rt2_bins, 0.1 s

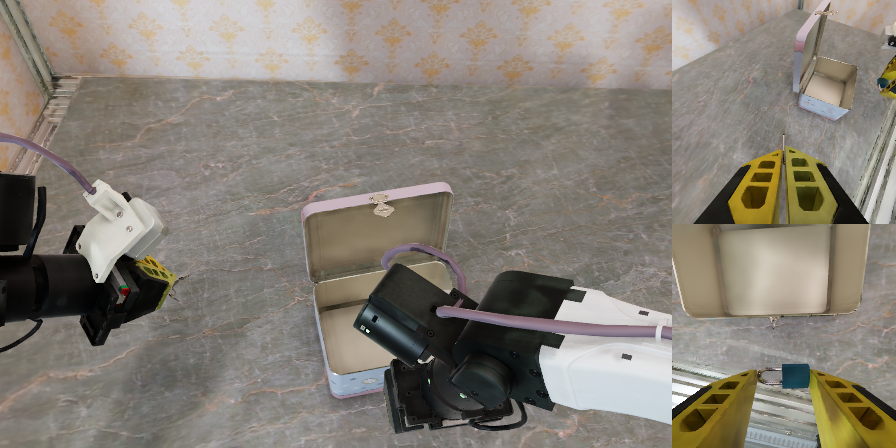R 151 -90 89, 22 9 -97, 24 -97 -4, 47. L 232 195 170, 51 -60 -62, -76 -65 0, 0. Camera -98 -19 697, 62 6 -78, 7 -100 -2

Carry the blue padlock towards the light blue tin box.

0 137 122 128 128 128 127 131 128 128 128 128 128 128 255
